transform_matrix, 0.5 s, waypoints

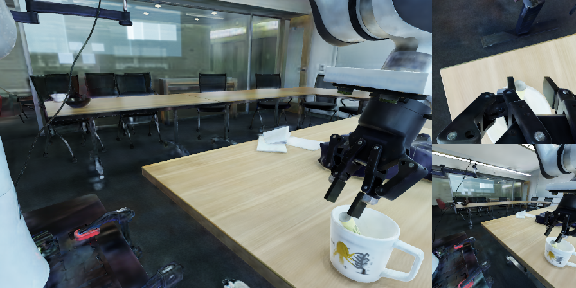R 437 -243 128, -41 16 -90, 28 96 4, 40. Camera 74 -387 322, 60 75 -29, 78 -62 1
matrix: -0.867 0.282 -0.411 0.437 0.238 0.959 0.157 -0.243 0.438 0.038 -0.898 0.128; gripper: 0.040

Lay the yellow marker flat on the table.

matrix: -0.840 0.283 -0.464 0.443 0.249 0.959 0.135 -0.254 0.483 -0.002 -0.876 0.105
